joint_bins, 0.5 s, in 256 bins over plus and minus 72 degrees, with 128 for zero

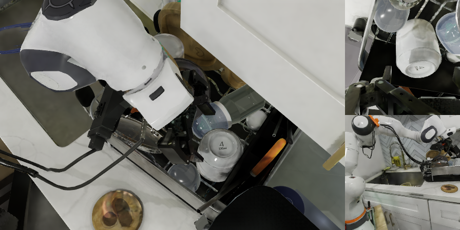R joints 47 29 -57 -97 27 144 1, 767 -50 179, 49 -17 -86, 33 94 1, 87. Camera 692 -313 780, 3 46 -89, 100 -7 0

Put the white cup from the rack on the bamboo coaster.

129 129 126 128 130 127 127 254
